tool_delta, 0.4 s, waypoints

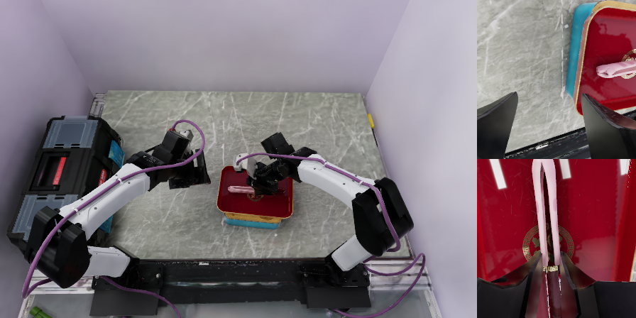R 84 887 422, -57 82 5, 11 1 99, 18. L -103 839 426, 35 83 44, 92 -38 -1, 70. Camera 979, 2 86 52, 100 -3 0

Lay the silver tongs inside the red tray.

R499499500500499501514 L500500500500500500501
